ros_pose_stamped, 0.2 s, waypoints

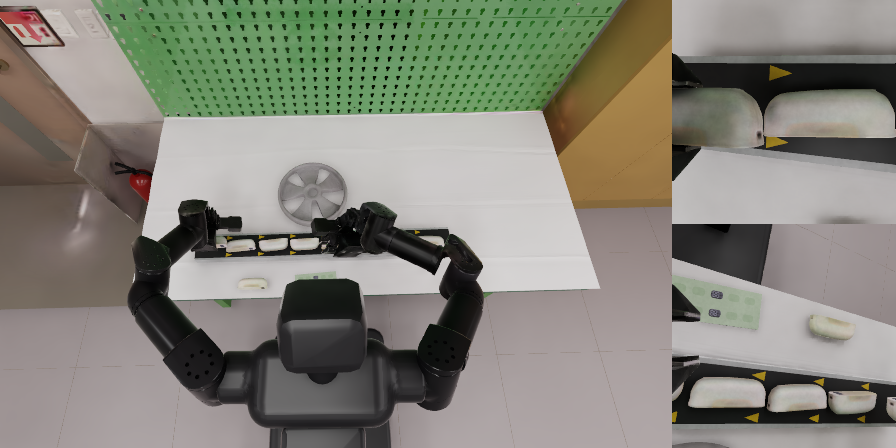R 430 7 203, -9 49 -87, 98 19 0, 24. L 483 444 110, -5 15 -99, -100 -9 3, 38. Camera -23 -20 1427, 40 -1 -92, 0 -100 1
right_pose: {position: {x: 0.4297, y: 0.0067, z: 0.2031}, orientation: {x: -0.613, y: -0.746, z: -0.165, w: 0.199}}
right_gripper: {position: 0.0236}
left_pose: {position: {x: 0.4826, y: 0.4438, z: 0.1096}, orientation: {x: -0.734, y: 0.674, z: 0.069, w: 0.040}}
left_gripper: {position: 0.0385}

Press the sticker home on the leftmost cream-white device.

right_pose: {position: {x: 0.4297, y: 0.0059, z: 0.2027}, orientation: {x: -0.616, y: -0.744, z: -0.165, w: 0.199}}
right_gripper: {position: 0.0243}
left_pose: {position: {x: 0.4863, y: 0.4652, z: 0.0937}, orientation: {x: -0.728, y: 0.680, z: 0.071, w: 0.047}}
left_gripper: {position: 0.0000}
